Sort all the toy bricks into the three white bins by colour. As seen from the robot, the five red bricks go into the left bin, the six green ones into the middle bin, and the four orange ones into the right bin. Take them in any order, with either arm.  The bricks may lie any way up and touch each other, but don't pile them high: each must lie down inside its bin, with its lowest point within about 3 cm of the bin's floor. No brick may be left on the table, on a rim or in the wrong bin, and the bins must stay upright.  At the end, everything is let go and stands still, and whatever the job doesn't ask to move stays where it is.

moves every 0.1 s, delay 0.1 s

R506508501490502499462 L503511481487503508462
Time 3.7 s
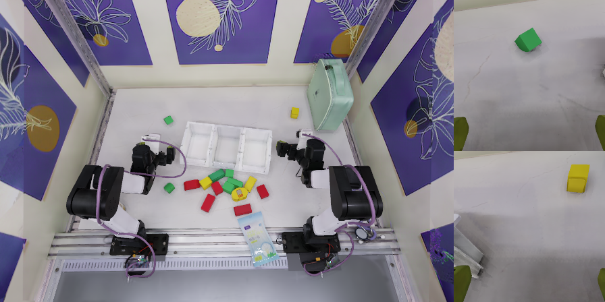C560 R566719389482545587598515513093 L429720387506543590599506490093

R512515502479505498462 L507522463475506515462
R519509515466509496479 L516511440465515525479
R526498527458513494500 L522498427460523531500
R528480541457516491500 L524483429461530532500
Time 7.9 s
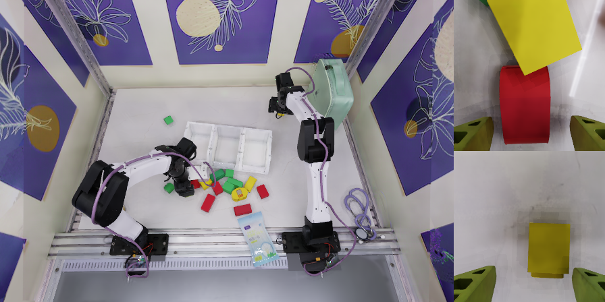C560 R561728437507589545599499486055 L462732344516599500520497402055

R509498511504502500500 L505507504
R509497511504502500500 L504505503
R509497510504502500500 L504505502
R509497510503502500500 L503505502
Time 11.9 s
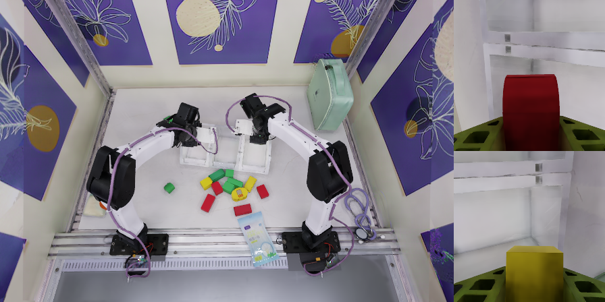C560 R531706388506592538515461591030 L471711393523583551492554416031

R501502493 L501497501
R500499495 L501497500
R500498496
R501497497
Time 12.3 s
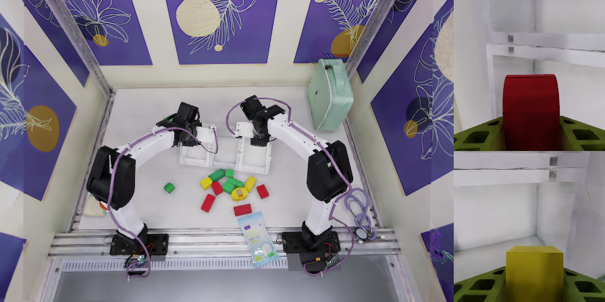C560 R532707386507593537513463592030 L471711393523582552493555417031

R501497498
R501497497
R500497498
R500497498
R500497498
R500497499
R500497499
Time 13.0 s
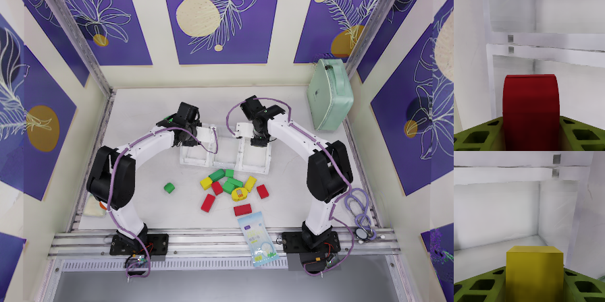C560 R532707386507593536512463592030 L471711393523582552493555417031

R499497500
R499497500
R499498500
hold
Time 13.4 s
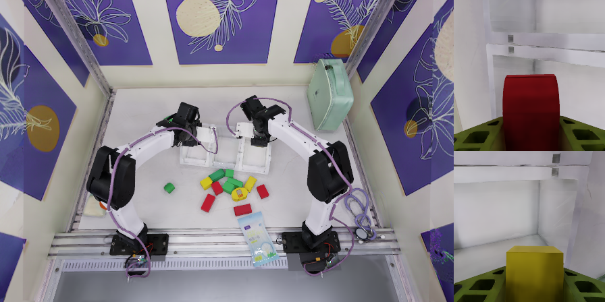C560 R532707386507593536512463592030 L471711393523582552493555417031

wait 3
R498505496494498506490 L496501508501500499490
R495510491487495512490 L493502517503501498490
R495515496481494520490 L495516522503501498490
R498518504477495524490 L500531525503501498490
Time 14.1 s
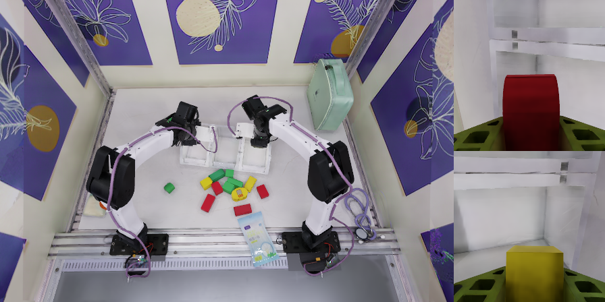C560 R531708384500595531513469594030 L470710395523582553494556417031

R500531514485497517490 L506543519500502499490
R498548518493498509490 L508553512497503500490
R496557508496498503490 L506547504495503500490
R494557503496497501490 L505541499495503500490
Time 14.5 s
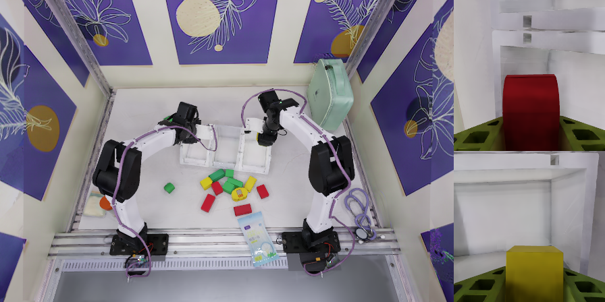C560 R536711388486597520519482597030 L470715401523580556495558419031

R495545502496497500490 L503534496495503500490
R494535503497497500490 L503531494495503500490
R494527502497498500514 L502531493495503501490
R495524502497498500510 L502531492494503501490
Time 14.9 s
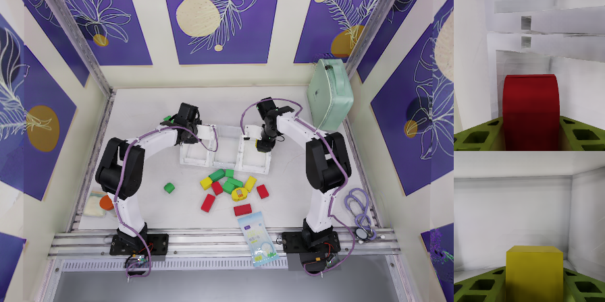C560 R535722387487598517517485597031 L470718402523579556495559419031

R495501495496498500507 L501531492494503501490
R496480488495498500500 L501532492494503501490
R494459487497497499500 L501529492494502501514
R492441489499496499500 L501518494496502500509
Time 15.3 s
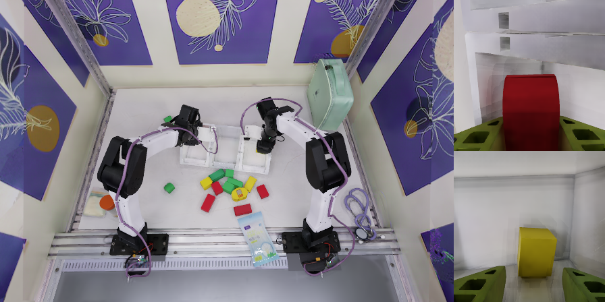C560 R536721386487598515517487598040 L470723401523581554494556418032

R491449475503485495500 L500484493499501499506
R494467458504474489500 L497457489
R498489442502461482505 L490440475497498500500
R501501438501453477505 L484425462494496500500
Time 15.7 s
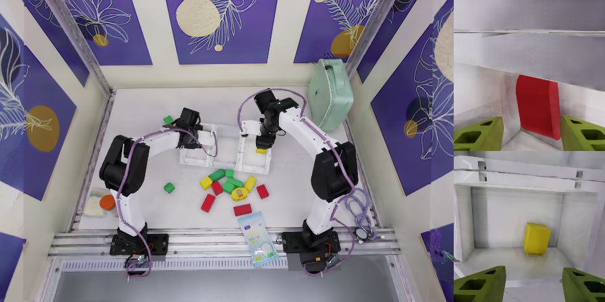C560 R531704379486597519502481598041 L470725398523584550492552415040

R502505444501450475500 L476424450484485498500
R503504449501449475500 L468434439474473496500
R500503453502449477500 L467456442467467498500
R498505455502449477500 L466473445464465500500
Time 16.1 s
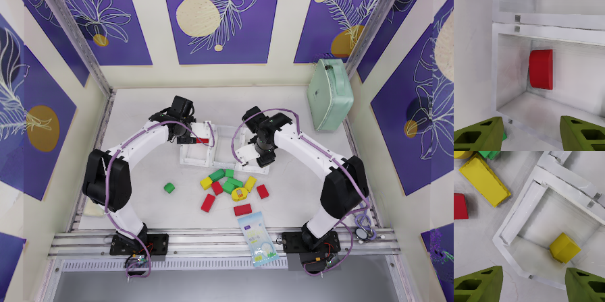C560 R528703360496598517452483586044 L466704389520587544504544410040

R493521469501455480500 L473478461474474501500
R488536484501460482500 L480481475483482501500
R494541497499472485500 L486491480488489502500
R497540504498481487500 L489495485491493502500
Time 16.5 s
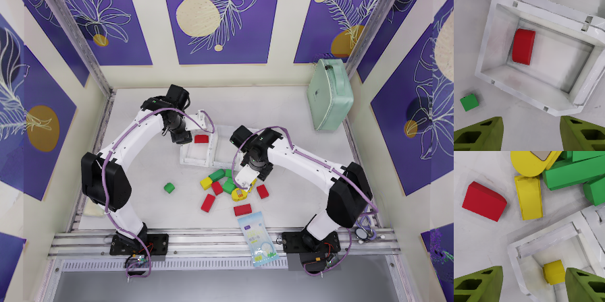C560 R525706349503598518420491559044 L461695383515594532523528407040

R498530507499489490500 L490497487493494502500
R499521505500493493500 L491497490495495501500
R500515504500495494500 L492495492496496501500
R500513502500496495500 L492495492496496501500
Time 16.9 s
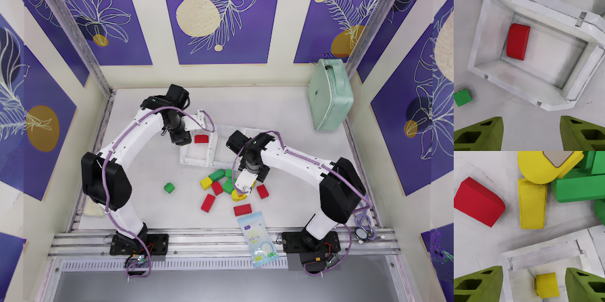C560 R524713350506598518412497548044 L460695381513595529526525407040

R501513501499497495500 L493495493497497501500
R501513501499497495500 L495497494497498501500
R502512501499498495500 L497499495
R501509500499499496500 L498498497
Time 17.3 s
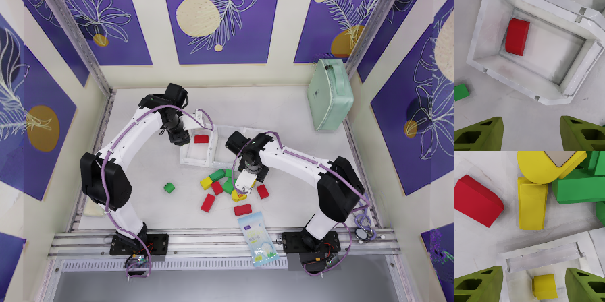C560 R524714350507598518411498546044 L459694381512595528529523407040

R501503500
hold
hold
hold
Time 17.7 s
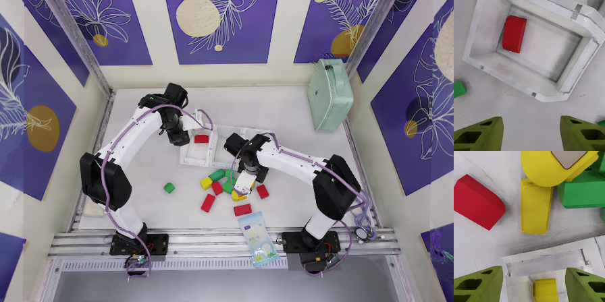C560 R524716350510598518411501545044 L459694380512596526529522407040

hold
R497507499493501505500 L503500489500495499515
R494515498487502510500 L506501476499489499515
R494524499483503512500 L512507453494479498508
R496528501482505512500 L517511433491472498500
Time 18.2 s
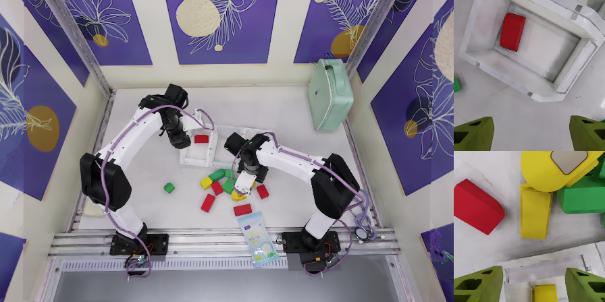C560 R524718350508599513411502546044 L459695377511596524536519409054

R496524497487503508500 L521510424489464497500
R496519493492500505500 L519510421488459498500
R495510493495499504500 L519510424487455498500
R495505495497500504500 L519511426487453499500
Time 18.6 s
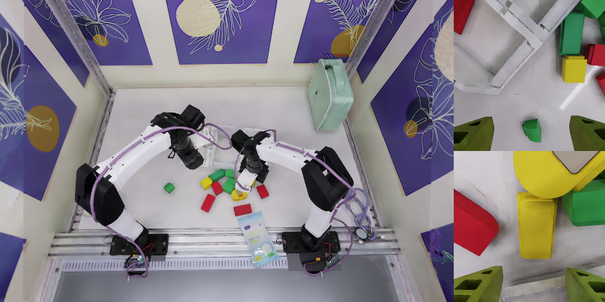C560 R525725351505600503413503549044 L468698358510598517556508418054

R495503496497500504500 L521515430488457500500
R496503496497500503500 L524519433489461500500
R497503495496500503500 L519532450491470502500
R497502495496500503500 L514543466492478504500
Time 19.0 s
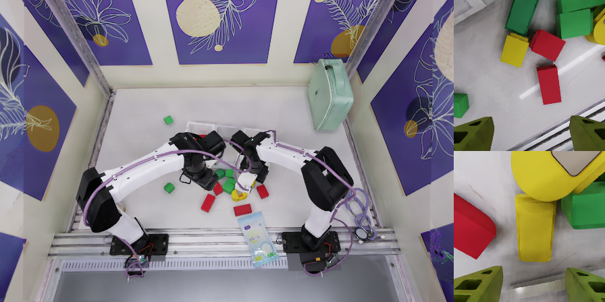C560 R524726351504600502412502548044 L479703334505600506584499446054

R497502496497500502500 L506541483494486504500
R499502497 L503537492495492504500
R498508501500501501500 L502524495498497502500
R496514504501501502500 L501514495
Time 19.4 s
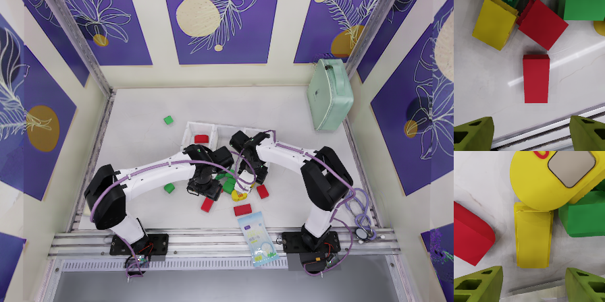C560 R524727350501600500412501548044 L481712329499600500591501459054

R497519505 L500510495
R498521504 L499510495
R499516502501501500500 L499510494
R500511501 L499510494
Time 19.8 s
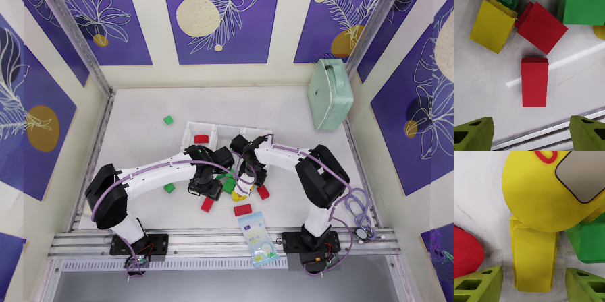C560 R524733349501600499412502548044 L481713329500600500592500460054

R500506503501501500473 L499508495
R500503504501501500473 L500505497
R502502502501501499485 L500502499
R501502501500500499488
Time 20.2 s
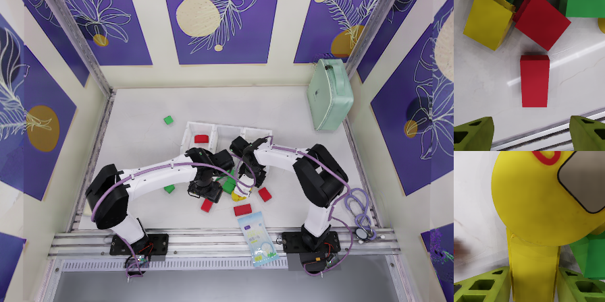C560 R523735349500600499412501548031 L481715328499600500591501459054

R506480497499502498488
R510459493498503496488
R513433496501513496490
R514410502506523498490
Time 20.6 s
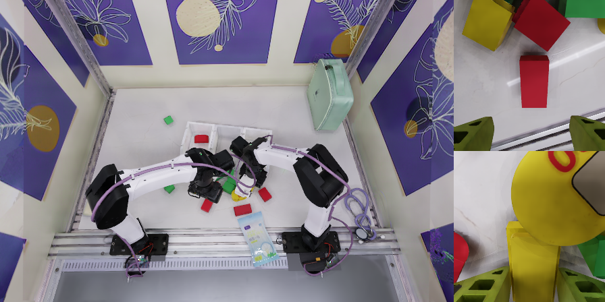C560 R524732348503600496413504548031 L481715328499600500591501459054

R515397510513536502490
R519397512516546503490
R521404515515551506490
R522409519516552510490
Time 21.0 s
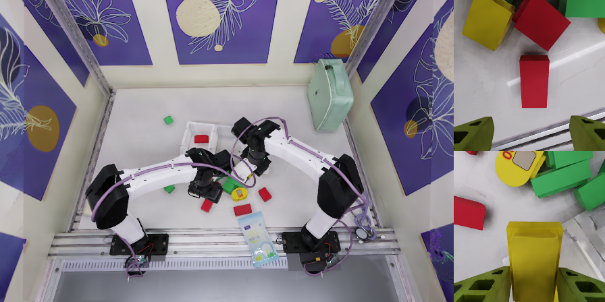C560 R523705352496600507430492571031 L481715328499600500591501459054

R517426532517547514490
R512439543518542516490
R510475551520542520490
R507504557522544524490
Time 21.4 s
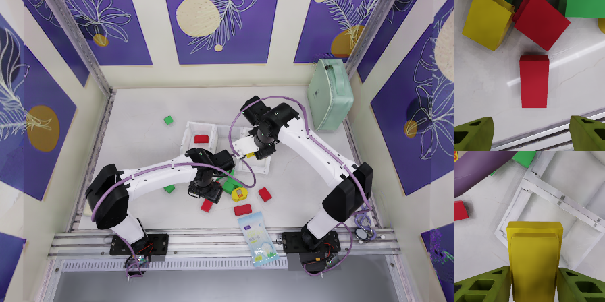C560 R526687362490597523466475591031 L481715328499600500591501459054

R507536551518541521490
R504547547516537519490
R501534537513527513490
R501523527509518507490
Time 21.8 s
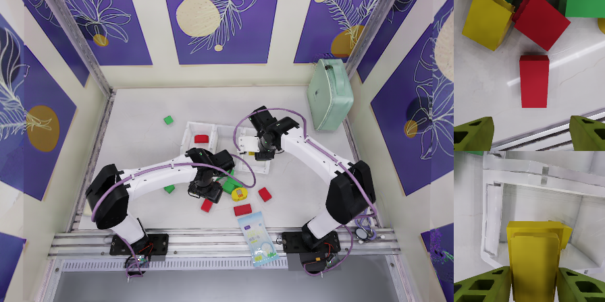C560 R530703368489595529499470596031 L481715328499600500591501459054

R499504524509512504490
R500497520508509503490
R502492517508508502490
R502491516508507502490
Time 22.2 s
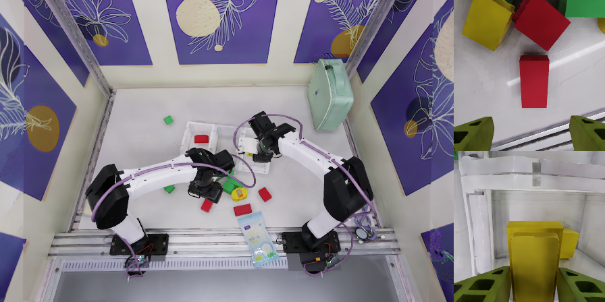C560 R530711371488594532510469594031 L481715328499600500591501459054

R503491514507507501490
R504491514507506501490
R503492512506505501490
R502493509504504501490
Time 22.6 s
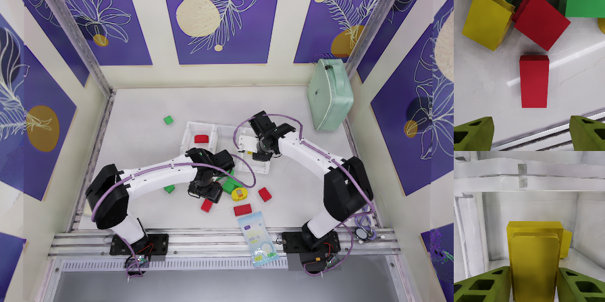C560 R530711373489593536513466593031 L481715328499600500591501459054

R501494505503502500490
R500495502
R499496501
R498496501
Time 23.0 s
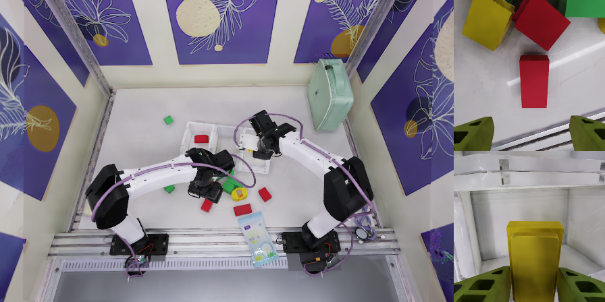C560 R531710375490592538516464592031 L481715328499600500591501459054

R498496500
R498496500
R498496500
R498496500
R499496501
R499496501
R499497501
R499497500
R499497501
R499497501
R499497500
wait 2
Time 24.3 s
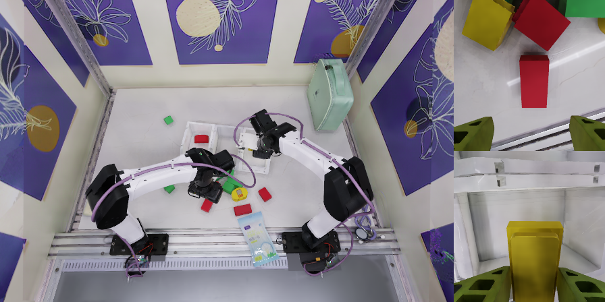C560 R531709375490592539516463591031 L481715328499600500591501459054

hold
R501505506502499502490 L505508501501500498500
R500510513503499503490 L511516502502500496500
R500525515503498503490 L512530501502500495500
R502541514 L515539503503500494500
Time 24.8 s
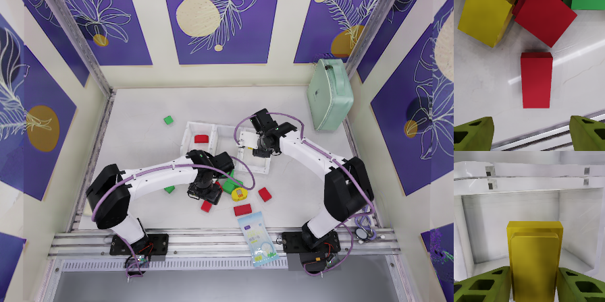C560 R531709378489590542517460590031 L480718326498600498591501459054

R503552506498498499490 L513538504503499495500
R502555502495498498490 L512533506503499495500
R502548498494498498490 L511521508503499495500
R503539496494498498490 L509514507503498496500
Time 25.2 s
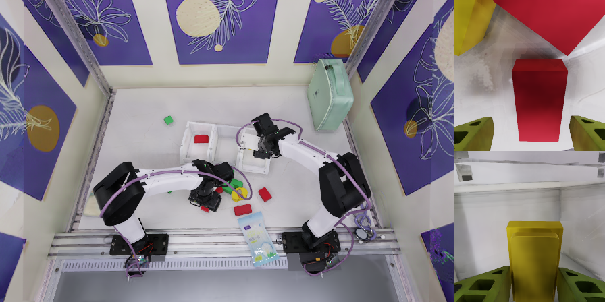C560 R532717380489589544518459589031 L479731324495600497591503458054

R502530495495498499490 L509506508503498496500
R501526494495498499490 L509503507503498496500
R502526493495498499490 L508501507503499496500
R502526492494498498490 L507501506503499496500
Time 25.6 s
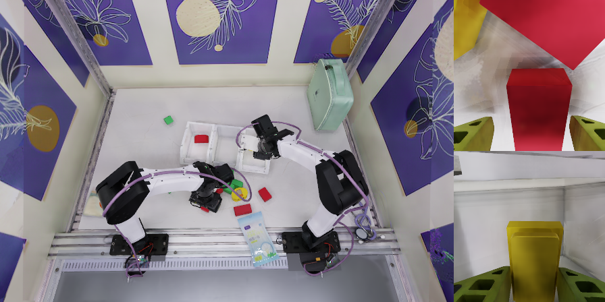C560 R532720381489589544518458589031 L479733325496600497591502458054

R502526492494498498490 L507501506502499497500
R502525492494498498490 L507500506502499497500
R502523493494498498514 L507500506502499497463
R502515495496498499510 L505500505502499498463
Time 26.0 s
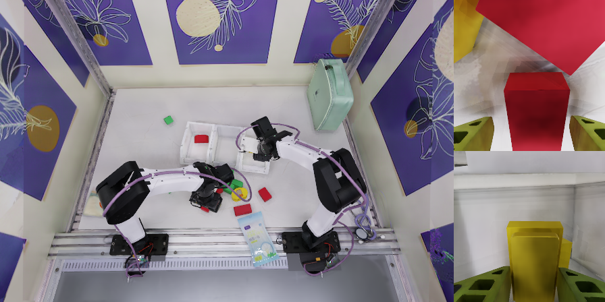C560 R532724380490591541517461590032 L480733325497600498591502458046

R501490492498499499507 L504500504501499498480
R501470486498500499500 L502500502501499499488
R502451478497501498500 L496480499500502501488
R503431474497501498500 L491459496499504503488
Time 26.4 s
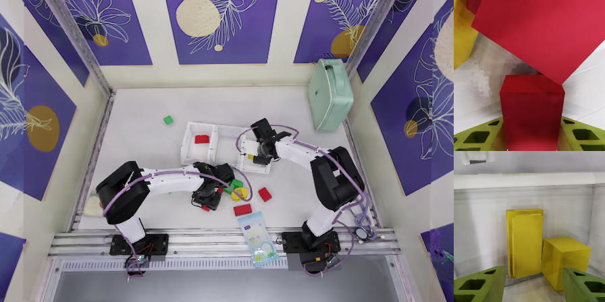C560 R533726378490592538516464592041 L481733326499600499591500459031

R510429472494504500500 L487440514503514503490
R519439467489507501500 L485425533508524501490
R531451465484511502500 L482434557512538502490
R536455465482513503500 L476450573516548506490
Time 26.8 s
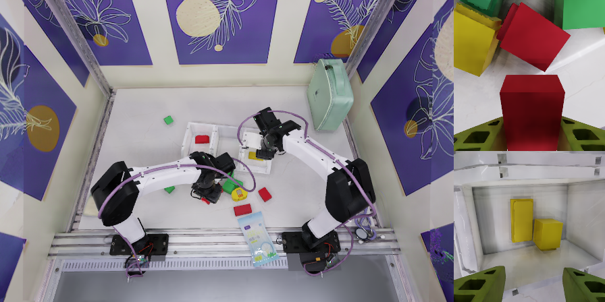C560 R534707373490594534517468593041 L482720332502600502586500449031

R530457478490512504500 L477462581520554509490
R519458487497509504500 L482466584524558511490
R509469488500505504500 L486467584525559514490
R504477490500503503500 L488466586526558515490
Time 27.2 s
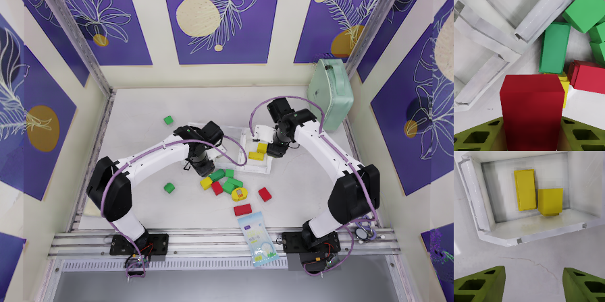C560 R543699371491596526527477594041 L477709356504598518556513418031

R503482490500503502500 L490464592528554516490
R502482492501503502500 L489463596529549516490
R502482493501503502500 L491485582525539515490
R502481493502503502500 L494505568520530513490
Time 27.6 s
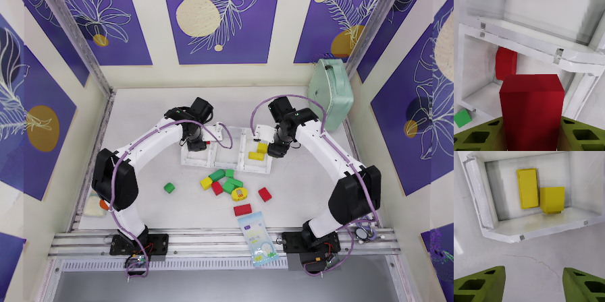C560 R543698370491596525527478594041 L473702382507593536512535407031

R501483494502502502500 L497520541512520511490
R501488496 L498525523507512508490
R500496498 L497515512505507506490
L496504510505503504490
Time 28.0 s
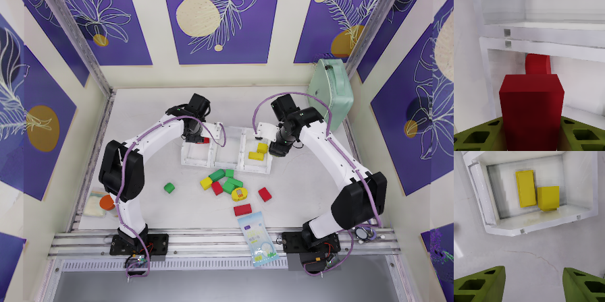C560 R544693368489595528530476593041 L472709392508591541490542410031

R500503500 L497497511506502502490
R499503501 L497496510505501502490
R499502501 L497497508504501502490
R499502501 L496497507504500502490
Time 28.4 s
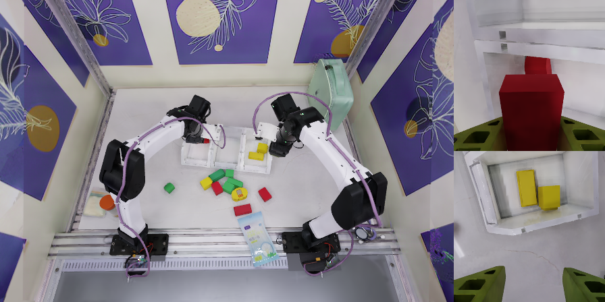C560 R544693368489596527530477593041 L472710393508590543488543411031

R499502501 L496497506503500502490
R499502501 L496498505
R499502501 L497499502
R500502501
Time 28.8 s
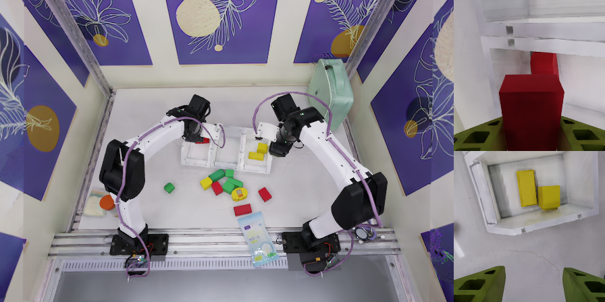C560 R544693368489596527530477593041 L472709394507589545487546412031

R500502501
R500502501
R499502501
R499502501 L499508507502499498490
R500502501 L498515514503499497490
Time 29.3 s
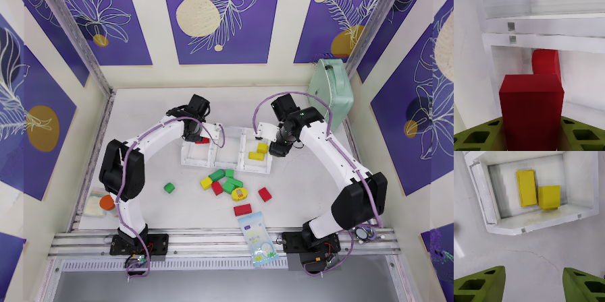C560 R544693368489596527530477593041 L471709395506589546487546412031

L498528515503499498490
L500536514501499499490
L502534508499500500490
L502526503498501500490
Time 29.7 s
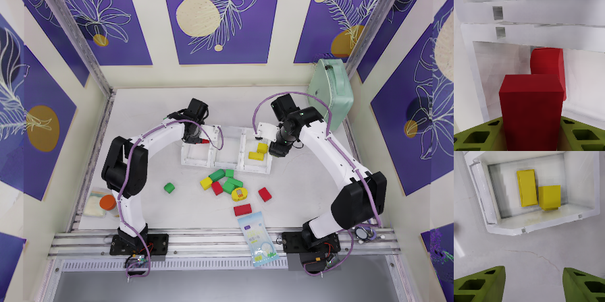C560 R544693368489596527530477593041 L469718398505588546489547412031

L502513502500501499514
L502505502500501499510
L502482496500500498506
L501461490
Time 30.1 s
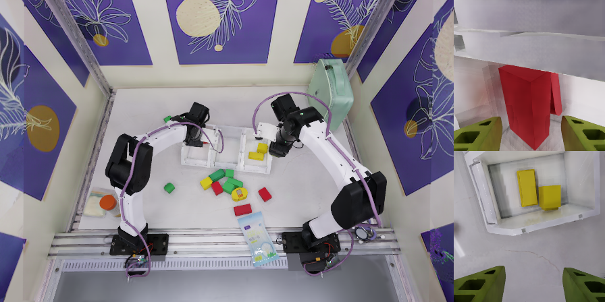C560 R544693368489596527530477593041 L469723398505589546488546412041

L499446477498499498500
L499431467497497496500
L489433457489486489500
L480447448479475483500
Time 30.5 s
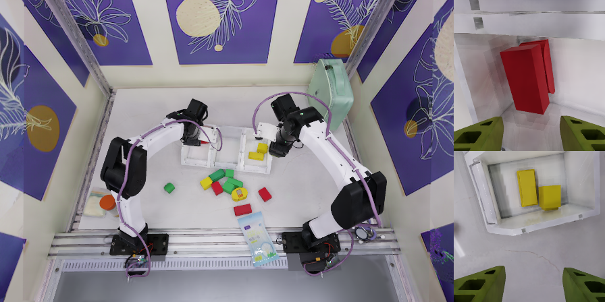C560 R544693368489596527530477593041 L467714394504590543490544411040

L477459448476471482500
L475465450475470482500
L483465463484478486500
L491461474493486488500
